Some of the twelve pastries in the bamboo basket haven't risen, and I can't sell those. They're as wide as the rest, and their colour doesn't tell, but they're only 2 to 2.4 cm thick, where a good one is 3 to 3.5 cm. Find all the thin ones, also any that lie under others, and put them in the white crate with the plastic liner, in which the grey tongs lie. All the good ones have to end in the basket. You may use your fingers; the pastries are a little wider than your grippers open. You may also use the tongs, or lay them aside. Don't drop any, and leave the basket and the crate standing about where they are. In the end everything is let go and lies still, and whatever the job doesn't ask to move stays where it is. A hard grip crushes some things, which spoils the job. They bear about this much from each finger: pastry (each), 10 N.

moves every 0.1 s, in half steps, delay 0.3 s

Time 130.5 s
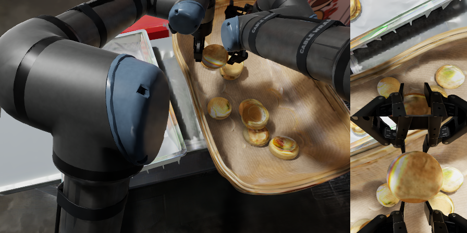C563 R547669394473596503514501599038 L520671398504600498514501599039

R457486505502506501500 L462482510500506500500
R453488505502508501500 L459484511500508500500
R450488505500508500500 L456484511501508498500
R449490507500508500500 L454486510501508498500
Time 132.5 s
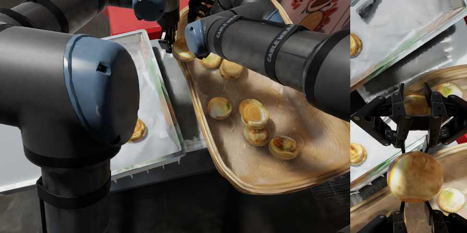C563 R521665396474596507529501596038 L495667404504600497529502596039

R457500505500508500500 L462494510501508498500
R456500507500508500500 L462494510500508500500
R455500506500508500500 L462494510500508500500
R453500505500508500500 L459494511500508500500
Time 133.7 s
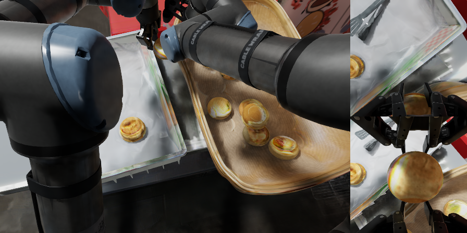C563 R505665397475596510539500592038 L479668408504600497539501592039

R452512506502508501500 L459506511500508500500
R452512506502508501500 L457510509500508500500
R450512505502508501500 L457512509500508500500
R455512506502508501500 L460512509501508498500
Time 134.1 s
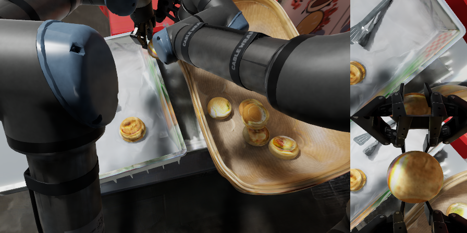C563 R500666398476596511542500591038 L475668409504600497542501591039

R456516507500506500500 L463516508501506498500
R459520506500506500500 L463520508501506498500
R459524506 L465524507
R459528506500506500500 L465526507500506500500
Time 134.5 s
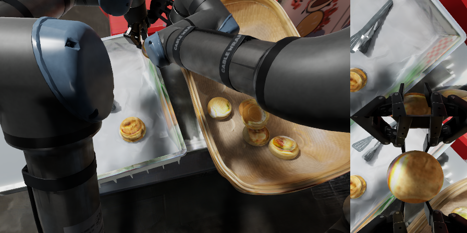C563 R494668398476596512545500589038 L469669411504600497545501589039

R459530506500506500500 L465528507500506500500
R459530506502506501500 L464528509500506500500
R459530506502506501500 L463530508500506500500
R465524505 L471524506
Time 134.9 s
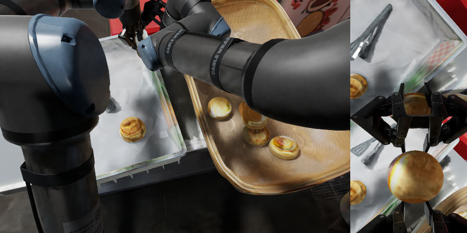C563 R490670398476596512547500588038 L466671411505600497547500588039

R466524506500504500500 L471526506500506500500
R466526506500504500500 L469526505
R464528506500504500500 L468528507
R461530507500506500500 L466530506500506500500
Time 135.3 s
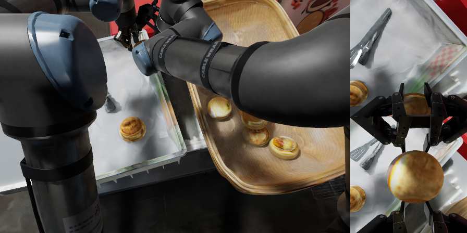C563 R485673399476596513549500587038 L461675413504600497549500587039

R461532507 L465532507
R461532507 L465532507
R461532507502506501500 L465532507500506500500
R466526506 L472526504
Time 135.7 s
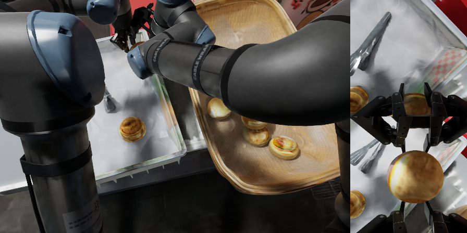C563 R481677399477596514551500586038 L457679413504600497551500586039

R466526506 L472526504
R466528506 L470528503
R465530507500504500500 L469530505500504500500
R464532506 L467532504
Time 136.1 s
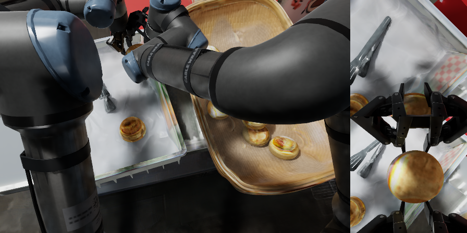C563 R477681400477596514553500585038 L453682414504600497553500585039

R464532506 L466534506
R463532508502504501500 L466534506500504500500
R463534508 L466534506
R468528507 L472528504
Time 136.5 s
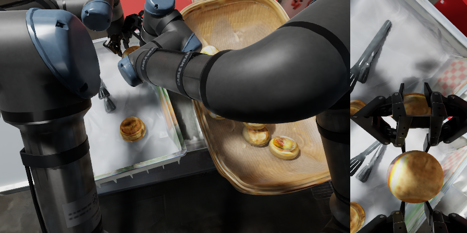C563 R473684400477596514554500584038 L450686415504600497554500584039

R470530508 L472530504
R471530506 L473532503498502499500
R471534506500502500500 L473534503
R468536507 L472536504498504499500
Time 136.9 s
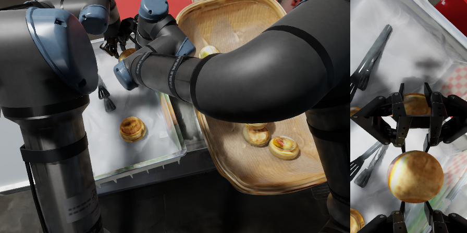C563 R469688401477596515555500583038 L446690416504600497555500584039

R468538507 L472538504
R468538507 L471538506
R468538507502502501500 L471538506
R473532507 L476530505
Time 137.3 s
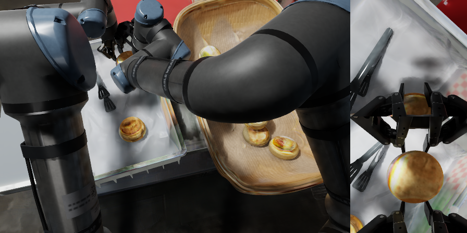C563 R465692401478596515556500583038 L442694416504600497556501583039

R474532508 L476532505
R474534508 L478532506
R474536508 L476536505
R473538507500502500500 L476538505
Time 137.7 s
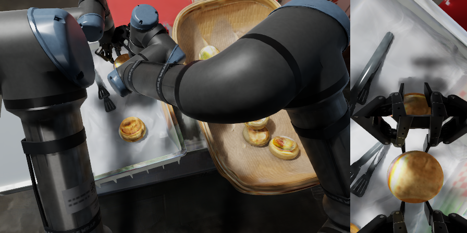C563 R462697402478596515556500583038 L439699417504600496556501583039

R473540507 L475538504501502498500
R473538507 L476538505
R473536507 L476536505
R476534505 L480534502
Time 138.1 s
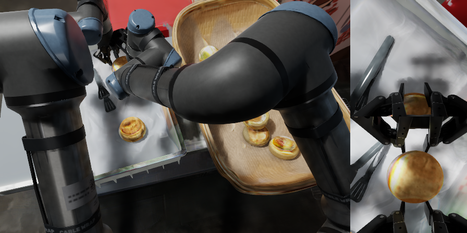C563 R459701402478596515556500583038 L436703417504600496557501582039

R481532505 L483532501
R485530505 L487530502
R488530505 L490530501
R491528504 L493528500
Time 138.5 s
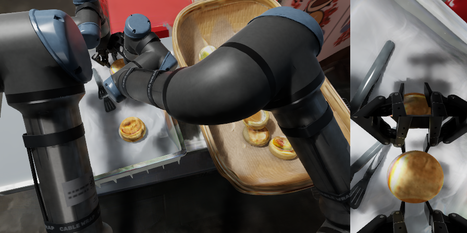C563 R456705402478596515557500582038 L434707418504600497557500582039

R492524505 L495524501
R492522505 L496522500
R495520504 L497518501
R495518504 L497518501
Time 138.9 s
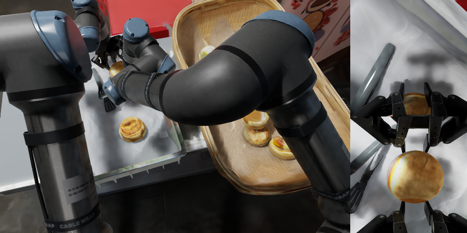C563 R454709403478596515557500582038 L432711418505600497557500582039

R495516504 L497516501
R495514504 L497514501
R495512504 L497512501
R495512504 L497510501
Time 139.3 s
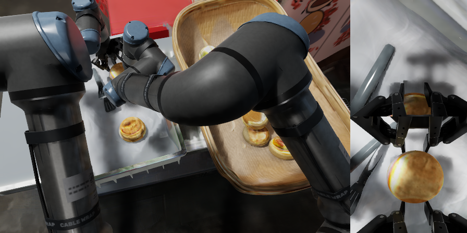C563 R454712403478596515557500582038 L431714418505600497557500582039

R495510504 L497510501
R497510505 L500508500
R498508503 L500508500
R498508503 L500508500
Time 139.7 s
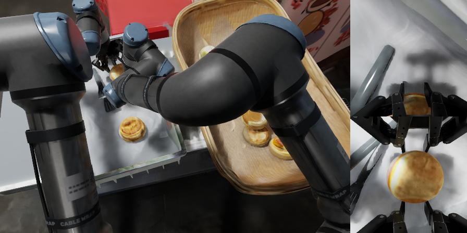C563 R453714403478596515557500582038 L431715418505600497557500582039

R498508503 L500508500
R498508503 L500508500
R495508504 L497508501
R495506504 L497508501
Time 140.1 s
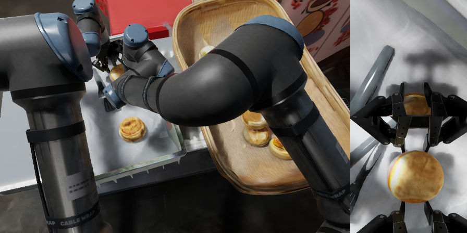C563 R453715403478596515557500582038 L431716418505600497557500582039

R495506504 L497506501
R497506505 L499506502
R497506505 L500506500
R498506503 L500504500
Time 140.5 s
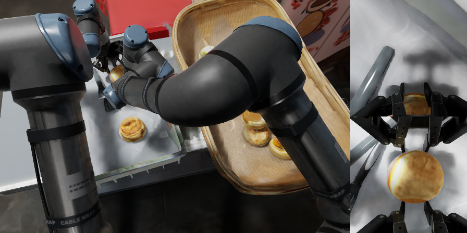C563 R453716403478596515557500582038 L431717418505600497557500582039

R498504503
R498502503
hold
hold
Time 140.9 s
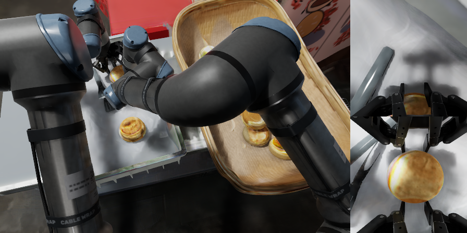C563 R453717403478596515557500582038 L430718418505600497557500582039

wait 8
R503500499 L496500502
R506500497 L492500505
R509498496 L491498507
R510496494 L489496507
R509482496 L489482507
R508470498 L490470506
R506460501 L492460505
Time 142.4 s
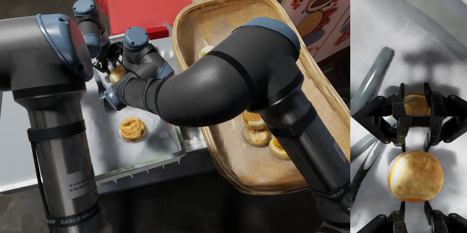C563 R453717403478596515557500582038 L430719419505600497557500582039

R506454501 L494450506
R506456501 L495448504
R510456499 L502448501
R515458498 L507450500
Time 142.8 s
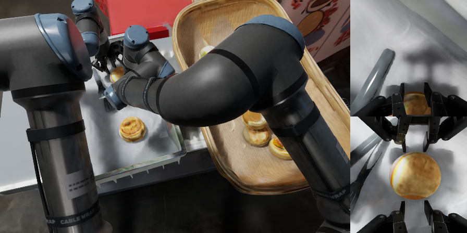C563 R454714402477596516557500582038 L429717419505600496557500582039

R522458494 L514450496
R526458495 L518452492
R527458493 L521452492
R530458492 L522452490
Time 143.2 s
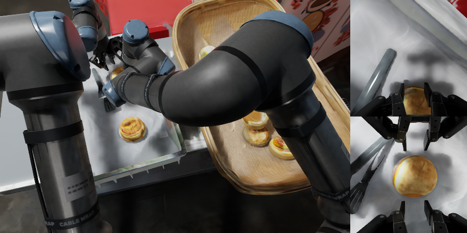C563 R454709402477596516557500582038 L430711419505600496557500582039

R530458492 L524450491
R525464494 L518458492
R527464493 L521458492
R527466493 L522460490
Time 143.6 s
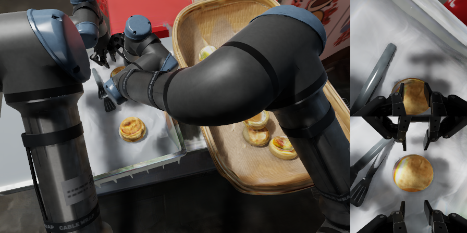C563 R457704401477596516557500582038 L432706418505600496557500582039

R531464491 L525458489
R533464492 L528458489
R536462491 L528456489
R536462491 L528456489
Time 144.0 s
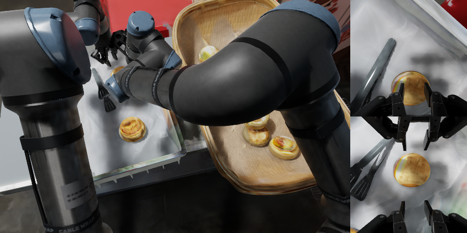C563 R459700400477596516557500582038 L434702417505600496557500582039

R536462491 L529456487
R530468492 L525462489
R533470492 L525464489500498500500
R534470490498498499500 L528464489
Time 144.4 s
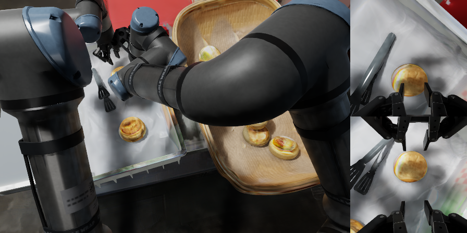C563 R462696398477596516557500582038 L438698416505600496557500582039

R537470489 L529464487
R537468489 L531462486
R539468488 L531462486
R539468488 L534462485500498500500
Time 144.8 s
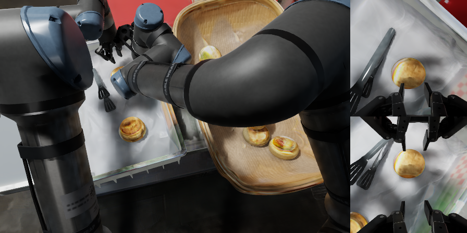C563 R466691397477596515557500582038 L442694414505600496557500582039

R539468488 L534462485
R534472490501498498500 L529466487
R536472491 L529466487500498500500
R537472489 L529466487
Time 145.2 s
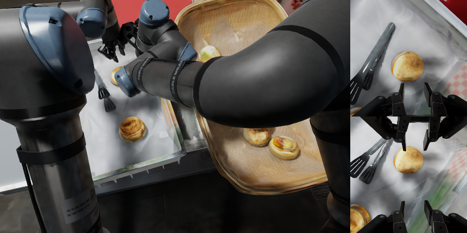C563 R470687395478596515556500583038 L446690412505600496557500582039

R538472490499498497500 L531466486500496500500
R541472489 L532464484
R542470488 L534464485
R542470488498498499500 L535464484499496497500
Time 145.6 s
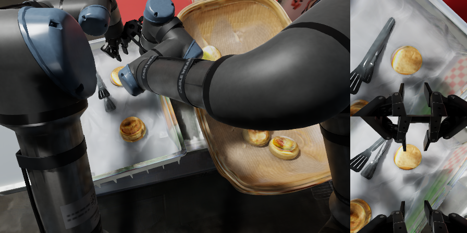C563 R474684394478596515555500583038 L449686411505600496556500583039

R542470488 L535464484
R537474489 L529468487
R537474489498498499500 L529468487
R537474489 L529468487
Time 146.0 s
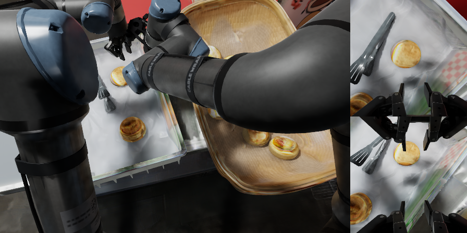C563 R478681393478597514555500584038 L453683409505600496555501584039

R537474489499496497500 L532466484500498500500
R539472488 L532466484500496500500
R539472488 L535464484
R542470488499496497500 L535464484498496499500
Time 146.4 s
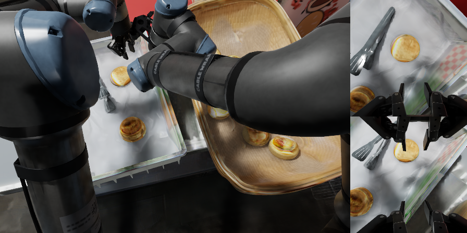C563 R482677391478597513554500584038 L457679407506600496554500584039

R542470488 L535464484
R537474489 L530468485
R537476489 L530468485501496498500
R539478488498496499500 L531468486
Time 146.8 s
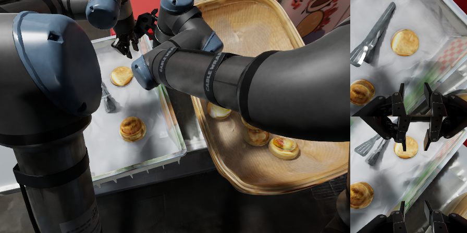C563 R486674389479597513553500585038 L461676405507600495553501585039

R542478488 L534470485501496498500
R545478487497496498500 L536472482
R545478487 L538472483499496497500
R546478485498496496500 L539472481
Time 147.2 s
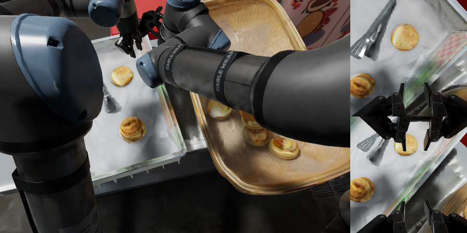C563 R490671388479597512552500586038 L465673403507600495552501586039

R543480486 L536472482498496499500
R546484485 L539476481498496499500
R548488486499496497500 L540480480498494499500
R550492486 L542484481
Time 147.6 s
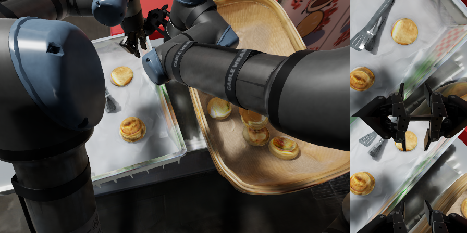C563 R495668386480597511550501586038 L470670401508600495551500586039

R550494486499494497500 L543486479499494497500
R551496484499494497500 L543488479
R551496484498494496500 L544490477499494497500
R551498484498494496500 L544490480
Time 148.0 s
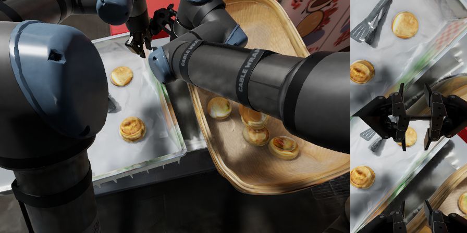C563 R499666385480597510549501587038 L474668399509599494549501587039

R542498488 L535490484
R542498488 L535492484499496497500
R543500486 L535492484
R546500485498496499500 L539492481499494497500
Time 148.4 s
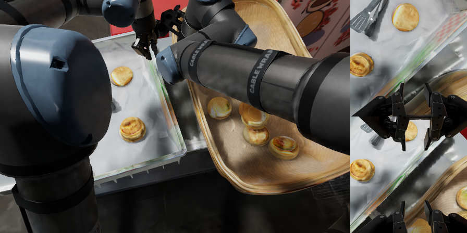C563 R506666383481598509547501588038 L480668396510599493547501588039

R549500485 L542492481499494497500
R549500485499494497500 L543492479499494497500
R551500484498494496500 L544494480499494497500
R551500484498494496500 L544494480
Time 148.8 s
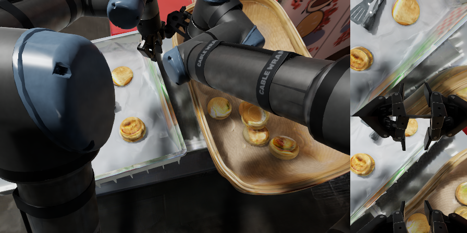C563 R510666381482598509546501589038 L484667395511599493546501589039

R545500487 L538494483
R545500487498496496505 L536494482498496499500
R544500484499496497505 L537494480498494499500
R547500484499496497505 L540494480498494499500
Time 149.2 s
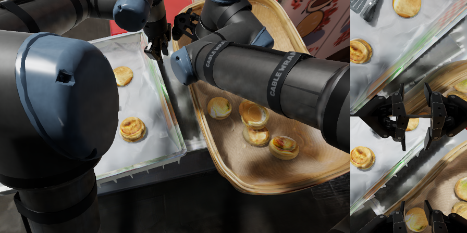C563 R516666379483598507543501590038 L490667392512599493544501590039

R549500485499496497500 L543494479499494497500
R551502484497496498500 L543494479499494497500
R551502484497494498500 L543492479
R551502484497494498500 L544492480499494497500
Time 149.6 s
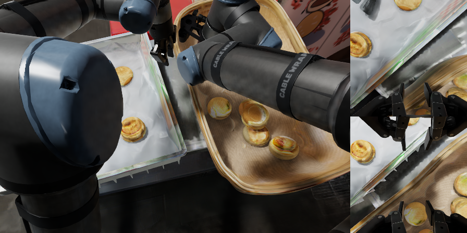C563 R521666377483598506542501591042 L495667390513599492542502591039

R543500486 L538492483
R543500486 L538494483499496497506
R546500485499496497500 L538494483499496497506
R547502484 L539494481499496497506
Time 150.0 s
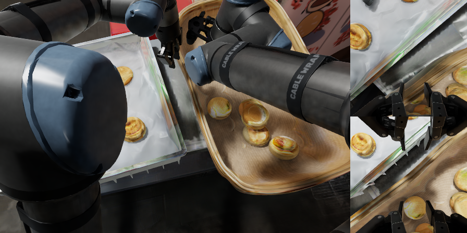C563 R526666375484599505539502592043 L500667387514599492540502592039

R550502483498496496500 L542494481499494497506
R551502484498494496500 L543494479
R551502484498494496500 L544494480498494499500
R551502484498494496500 L545494478
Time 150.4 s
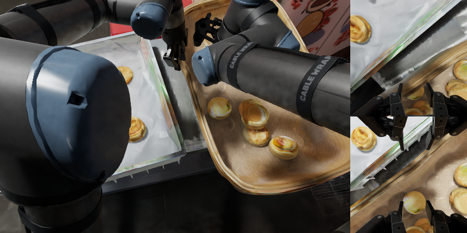C563 R531666374484599504538502593043 L505667385515598491538502592044

R545502487 L538494483498496499500
R544502484 L538496483499496497500
R546502485499496497500 L538496483
R547504484 L541498482499494497500
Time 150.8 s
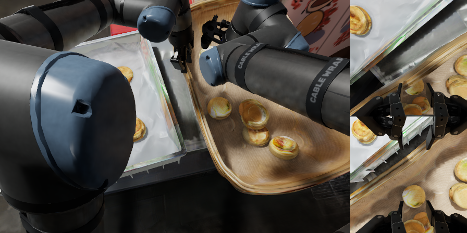C563 R536666372486599503536502593043 L510667382516598491536503593045

R550504483499496497500 L542500481
R550504483499496497500 L543502479498494499500
R550504483498496496500 L543502479
R551504484497496498500 L543502479498494499500
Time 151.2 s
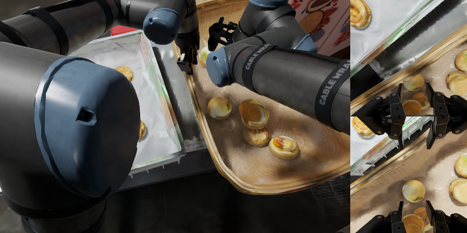C563 R541666370486599503534502594043 L514667380517598491535503594045

R544504484 L538502483
R543508486498496499500 L537504485
R541512485 L537508485501496498500
R544516484499496497500 L538512483
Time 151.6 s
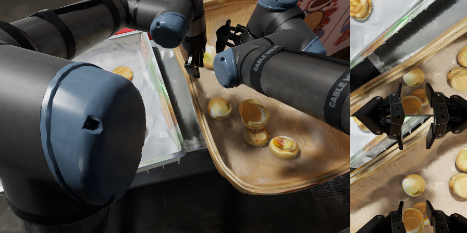C563 R547667368487599502533503595043 L520667377518598490533503594045

R546520485 L540516484499496497500
R546520485499496497500 L539518481
R547522484 L539520481
R547520484499496497500 L540520480498496499500
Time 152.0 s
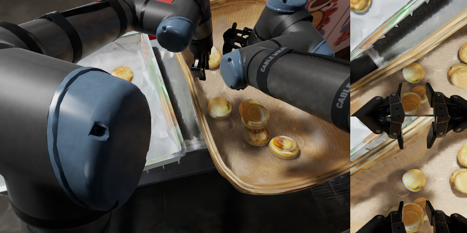C563 R551668367488599501531503595043 L524668376518598491531503595045

R538516487 L530514485
R537518489 L530516485
R535520488498498499500 L530518485499496497500
R538524487 L532522484
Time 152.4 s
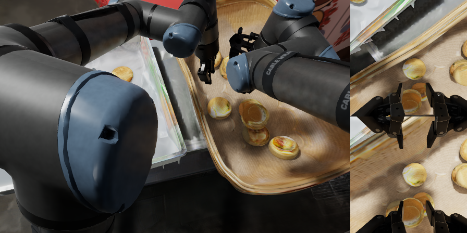C563 R557670364489599500530503595043 L529670373519598490530504595045

R540526487498496499500 L535524484
R541530485 L535526484
R541530485 L537526485500496500500
R541530485 L537526485
